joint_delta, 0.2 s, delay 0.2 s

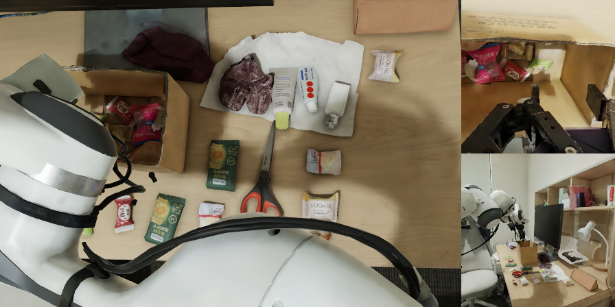R joints 3 62 56 -64 -56 121 66, 691 473 188, 25 17 -95, 13 97 21, 55. Camera 469 132 868, 19 12 -97, -14 -98 -15

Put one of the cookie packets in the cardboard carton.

R362430554320499519396499
